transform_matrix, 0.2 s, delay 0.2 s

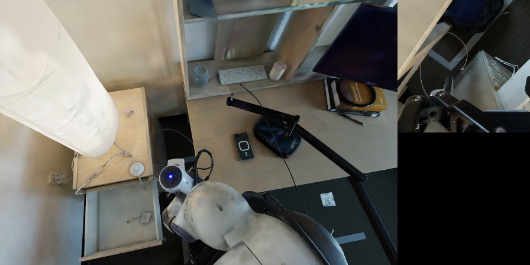R 458 -82 46, 2 -4 -100, -4 100 -4, 88. Camera 324 -60 981, 26 -27 -93, -71 -70 0
matrix: -0.999 -0.044 0.018 0.458 -0.045 0.998 -0.043 -0.082 -0.017 -0.043 -0.999 0.046; gripper: 0.088

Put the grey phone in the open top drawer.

matrix: -0.934 0.309 0.178 0.410 0.310 0.950 -0.026 -0.222 -0.178 0.031 -0.984 0.097
